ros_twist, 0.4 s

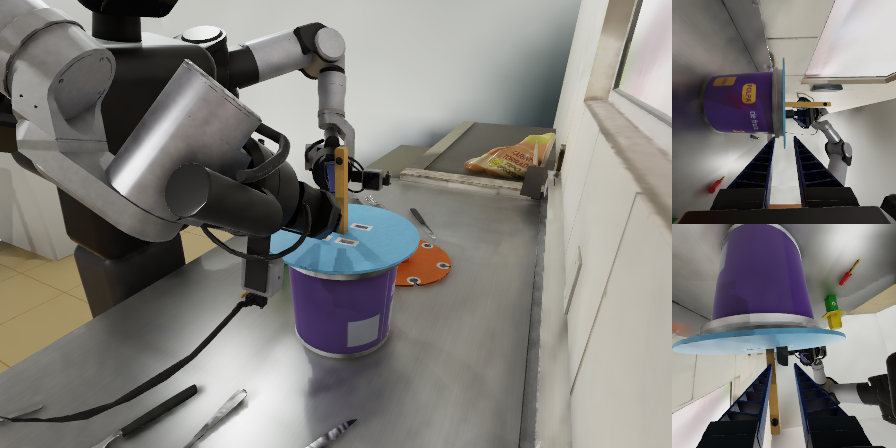R 410 -38 203, -6 82 -57, -100 -4 4, 34. L 351 124 170, 53 -85 0, 0 0 100, 29. Camera 666 -477 424, -42 81 -41, 89 46 0

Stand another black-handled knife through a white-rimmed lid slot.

right_twist: {linear: {x: 0.001, y: -0.028, z: 0.103}, angular: {x: 0.00, y: 0.01, z: 0.00}}
right_gripper: {position: 0.035}
left_twist: {linear: {x: 0.000, y: 0.000, z: 0.000}, angular: {x: 0.00, y: 0.00, z: 0.00}}
left_gripper: {position: 0.030}
